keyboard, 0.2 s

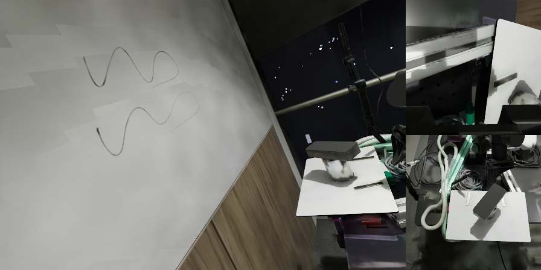R 368 346 456, -46 87 19, -76 -50 41, 27. Camera 413, -8 16 98, 90 44 0

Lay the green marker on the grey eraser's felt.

> a4 f4 q1 x1
